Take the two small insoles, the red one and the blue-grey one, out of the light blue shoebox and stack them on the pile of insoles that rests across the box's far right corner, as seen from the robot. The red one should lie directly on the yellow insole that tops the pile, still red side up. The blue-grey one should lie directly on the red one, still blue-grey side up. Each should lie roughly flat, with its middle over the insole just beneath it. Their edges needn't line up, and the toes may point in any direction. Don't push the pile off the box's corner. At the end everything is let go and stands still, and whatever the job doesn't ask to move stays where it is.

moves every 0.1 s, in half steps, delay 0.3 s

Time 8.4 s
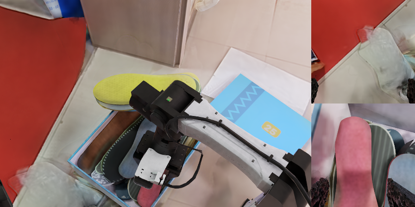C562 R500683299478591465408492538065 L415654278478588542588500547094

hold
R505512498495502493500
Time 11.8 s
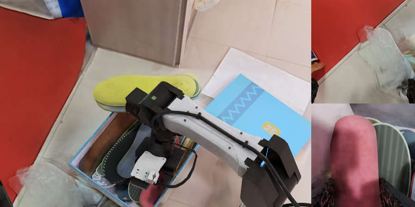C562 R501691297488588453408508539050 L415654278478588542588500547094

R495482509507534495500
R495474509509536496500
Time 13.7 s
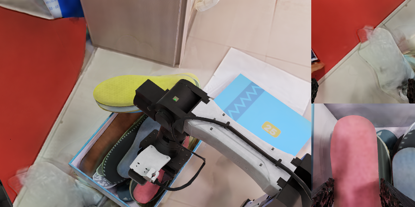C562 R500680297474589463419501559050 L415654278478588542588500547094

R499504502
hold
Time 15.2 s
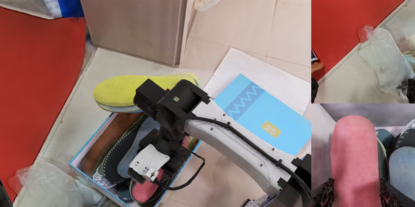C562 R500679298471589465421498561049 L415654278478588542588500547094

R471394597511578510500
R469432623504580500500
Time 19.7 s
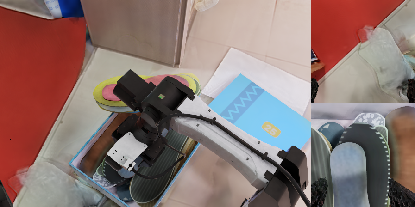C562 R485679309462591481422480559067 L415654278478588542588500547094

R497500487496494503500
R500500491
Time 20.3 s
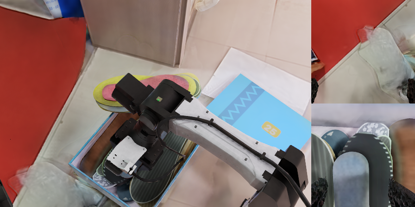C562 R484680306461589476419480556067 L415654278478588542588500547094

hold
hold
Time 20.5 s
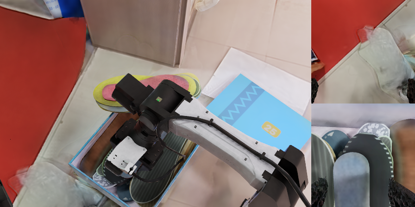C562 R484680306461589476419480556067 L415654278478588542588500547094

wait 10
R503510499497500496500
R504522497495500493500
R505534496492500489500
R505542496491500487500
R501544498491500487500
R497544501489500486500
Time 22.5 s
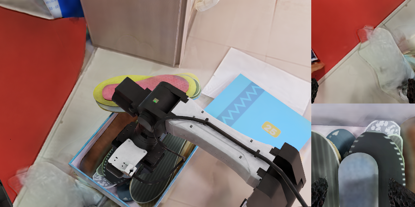C562 R485685305466590472419486556067 L415654278478588542588500547094

R497524501495500493495
R497524501495500493495
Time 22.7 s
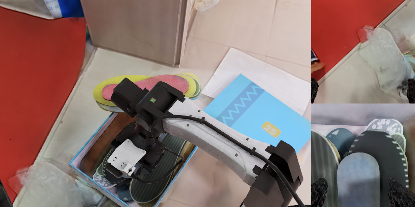C562 R485686305466590472418487556067 L415654278478588542588500547094

R497522501495500493494
R496522503495500493494
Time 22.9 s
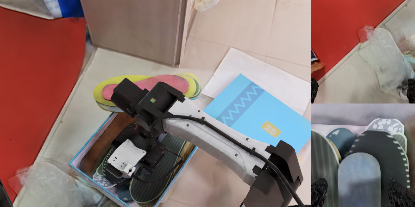C562 R485686305467590472418487556066 L415654278478588542588500547094

R497518501496500494494
R497510501499500497494
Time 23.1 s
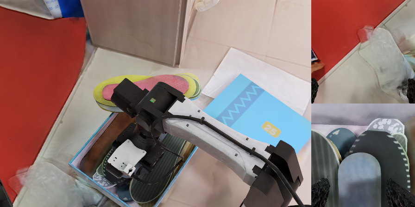C562 R485686305467590472418488556062 L415654278478588542588500547094

R500504500499500497494
R501504498499500497494
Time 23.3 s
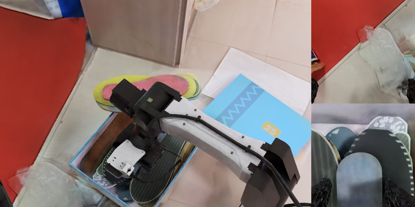C562 R485688305469590470418490557057 L415654278478588542588500547094

R504504497499500497494
R504504497497500496494
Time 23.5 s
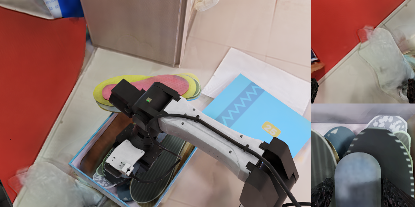C562 R484688305468590471418489557053 L415654278478588542588500547094

R506504496497500496494
R506504496497500496494
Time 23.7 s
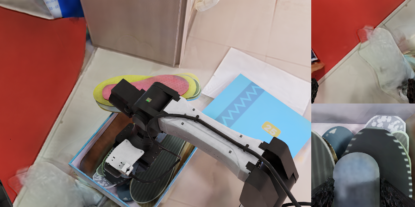C562 R484688305468590471418489556049 L415654278478588542588500547094

R506504496497500496495
R506504496497500496495
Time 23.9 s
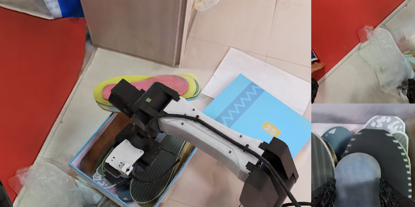C562 R484688305468590471418489556047 L415654278478588542588500547094

R506492496499500497507
R504482497500500500500
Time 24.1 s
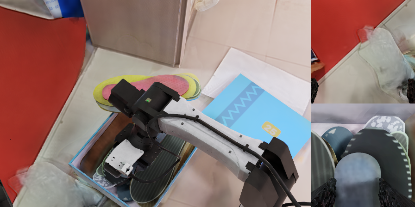C562 R484688305468590471418489556047 L415654278478588542588500547094

R504476497500518500500
R504472497502536501500
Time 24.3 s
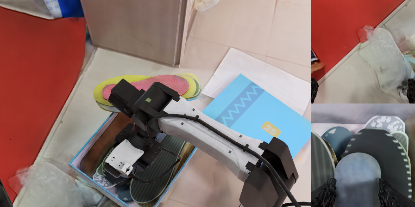C562 R484688305468590471418489556047 L415654278478588542588500547094

R503466499502552501500
R503462504505560503500
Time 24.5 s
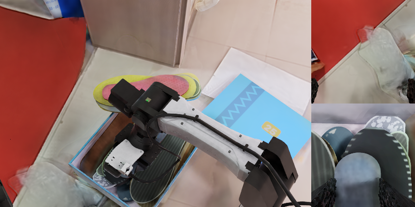C562 R484688305468590471419490557047 L415654278478588542588500547094

R498446513510562507500
R493432519512560511500
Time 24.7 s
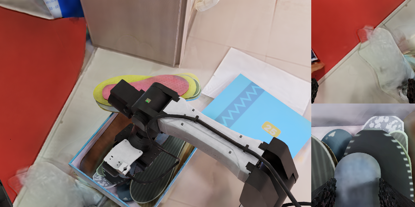C562 R485688304468590471425494565047 L415654278478588542588500547094

R489414521515554514500
R487400520515548514500
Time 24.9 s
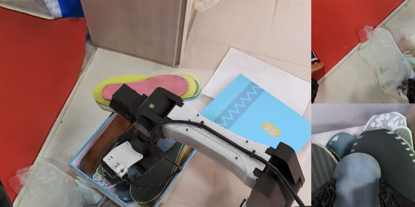C562 R486687303468591475434498575047 L415654278478588542588500547094

R486410522516534517500
R491426518514522516500
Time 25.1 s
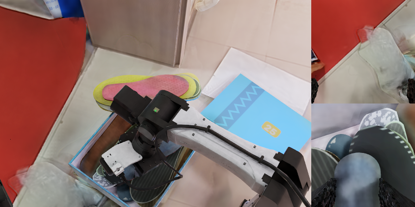C562 R486684303466592480444498583047 L415654278478588542588500547094

R500448513512512513500
R501452512512508513500
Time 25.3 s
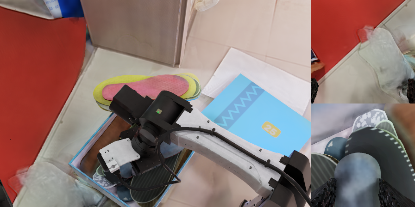C562 R484680304464592485452496588047 L415654278478588542588500547094

R496452512512506515500
R495452513514504516500
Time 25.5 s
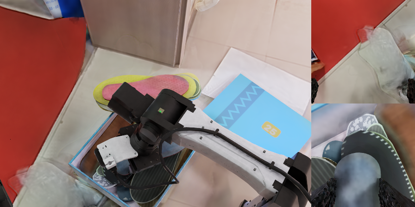C562 R485679304464592485455497589047 L415654278478588542588500547094

R494456512512502515500
R495466511512502513500
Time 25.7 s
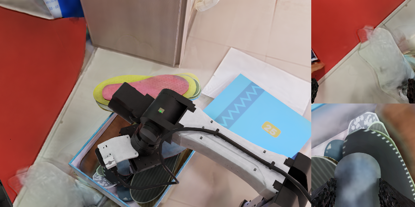C562 R485679304464592486456497590047 L415654278478588542588500547094

R495484509507502508500
R497500505
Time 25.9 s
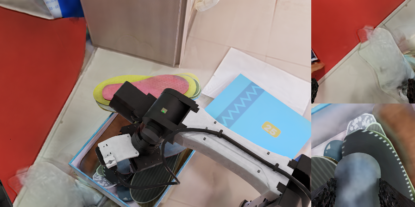C562 R485675304461591489456493590047 L415654278478588542588500547094

R495504506
R495506506
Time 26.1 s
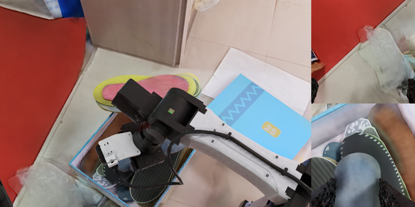C562 R485673305459591491457490590047 L415654278478588542588500547094

R495506504
R496506503
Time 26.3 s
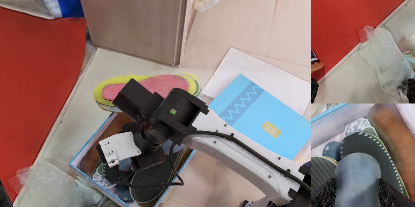C562 R485673305459591491457489590047 L415654278478588542588500547094

R500506500
R501508498
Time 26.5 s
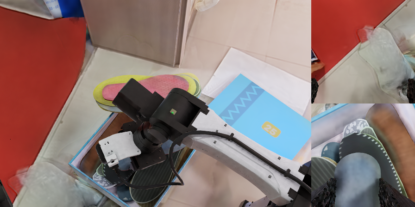C562 R485672305458590492457488590047 L415654278478588542588500547094

R503508499
R501506498
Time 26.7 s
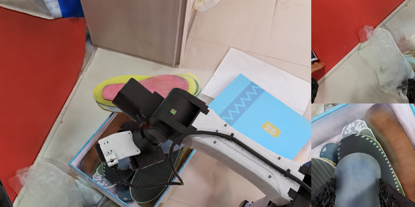C562 R484672305457590492457488590047 L415654278478588542588500547094

hold
hold
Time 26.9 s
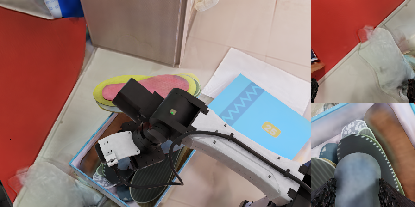C562 R484673305458590492457488590047 L415654278478588542588500547094

R501478503501504498500
R498454508501510498500
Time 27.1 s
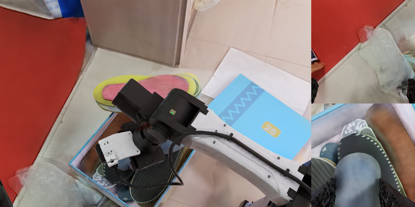C562 R484673305458590492458488590047 L415654278478588542588500547094

R494420533503524499500
R492404555503534499500
R491426583501540494500
R496452608498544490500
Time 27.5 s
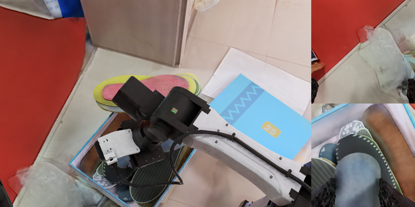C562 R483666307455589496461484591047 L415654278478588542588500547094

R496486626497542489500
R494506631497536492500
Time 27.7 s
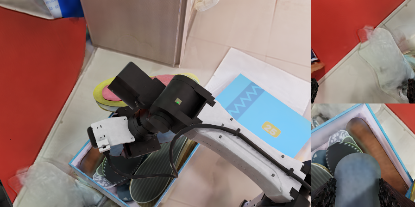C562 R480656313451587503470480593047 L415654278478588542588500547094

R494526618497528492500
R493534606497522492500
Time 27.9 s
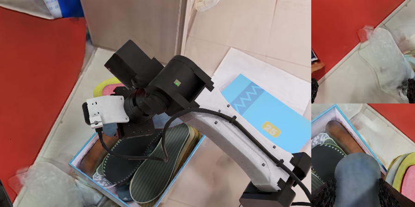C562 R478653324452587509481479596047 L415654278478588542588500547094

R495538576496514491500
R497538555495508493500
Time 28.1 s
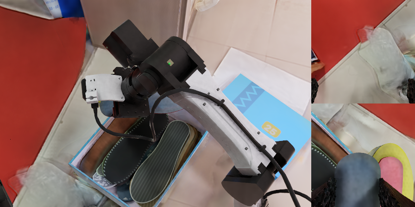C562 R477654335453587514489479597047 L415654278478588542588500547094

R502532526493504492500
R505522512495502493500
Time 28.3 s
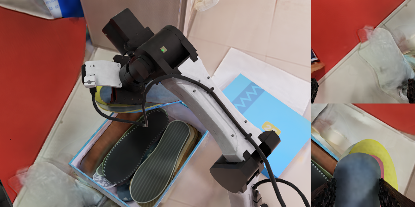C562 R476656343455588516493479598047 L415654278478588542588500547094

R504514506496500494522
R504512505496500494522
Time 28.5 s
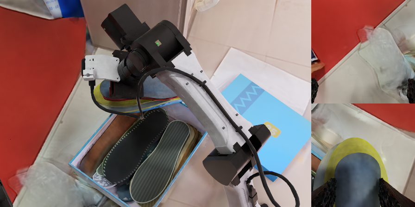C562 R476659345456589515494480598047 L415654278478588542588500547094

R504512505496500494512
R504514505496500494500
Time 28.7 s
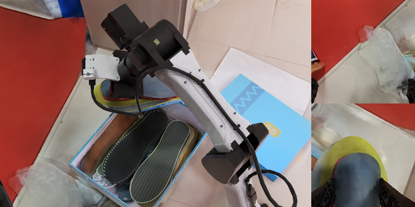C562 R476659345457589515494481598056 L415654278478588542588500547094

R504516505496500494500
R504514505496500495500
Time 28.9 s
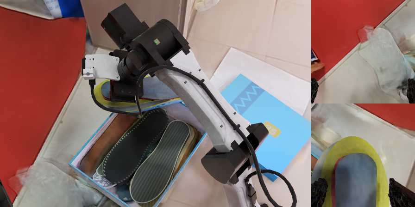C562 R476659345456589515494481598068 L415654278478588542588500547094

R505508503
R504502502
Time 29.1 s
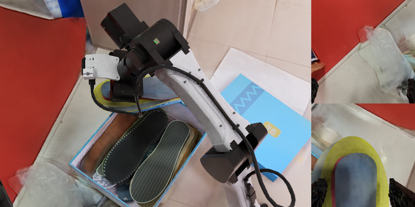C562 R476660345457589514494481598068 L415654278478588542588500547094

hold
hold
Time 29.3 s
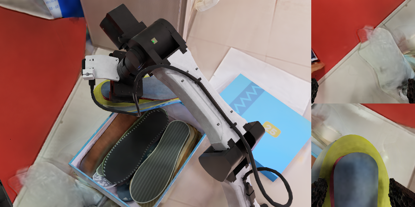C562 R476661346459590513495483598068 L415654278478588542588500547094

hold
R504468500510500507500
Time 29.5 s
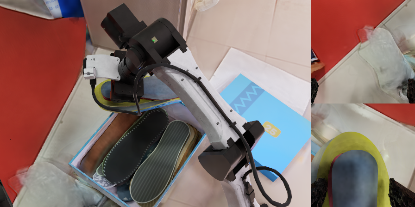C562 R476661346459590513495483598068 L415654278478588542588500547094

R510438503517502515500
R533414506520508519500
R555390510525512522500
R546398506523510521500
R531420496519506516500
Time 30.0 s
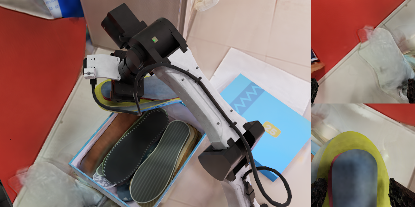C562 R477660346459590514496482598068 L415654278478588542588500547094

R511454488511500510500
R503472490508498506500
